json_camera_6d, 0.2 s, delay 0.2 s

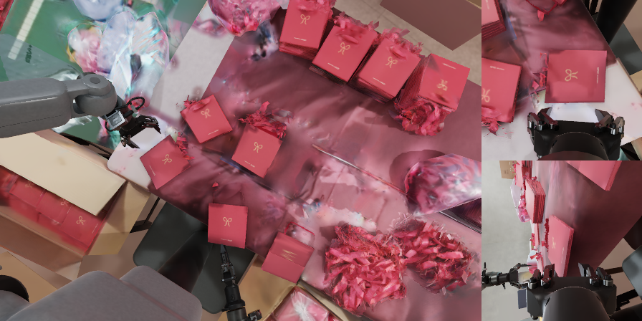R -61 309 917, -23 -88 42, 9 41 91, 51. L -321 -72 915, 18 33 93, -81 58 -5, 89. Camera 951, 0 -9 -100
{"right": {"position": [-0.061, 0.309, 0.917], "rotation": [0.970, -0.243, 0.017, 0.087, 0.411, 0.908], "gripper": 0.051}, "left": {"position": [-0.321, -0.072, 0.915], "rotation": [0.553, 0.746, -0.371, -0.814, 0.578, -0.053], "gripper": 0.089}}

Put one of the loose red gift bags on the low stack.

{"right": {"position": [-0.069, 0.279, 0.926], "rotation": [0.970, -0.243, 0.024, 0.078, 0.401, 0.913], "gripper": 0.010}, "left": {"position": [-0.320, -0.072, 0.915], "rotation": [0.554, 0.745, -0.371, -0.814, 0.579, -0.052], "gripper": 0.089}}
